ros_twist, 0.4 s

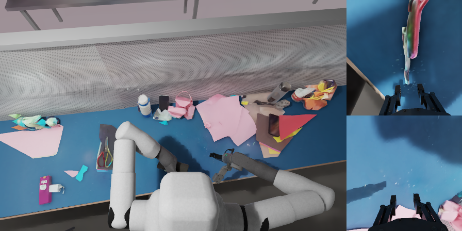R 300 -205 86, 27 27 -93, 29 89 34, 32. L 195 1 41, 1 -4 -100, 96 -27 2, 32. Camera 56 57 1256, 40 0 -92, 2 -100 1

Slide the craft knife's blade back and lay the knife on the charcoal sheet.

right_twist: {linear: {x: 0.000, y: 0.000, z: 0.000}, angular: {x: 0.00, y: 0.00, z: 0.00}}
right_gripper: {position: 0.032}
left_twist: {linear: {x: -0.003, y: 0.002, z: -0.046}, angular: {x: 0.08, y: 0.00, z: -0.09}}
left_gripper: {position: 0.030}
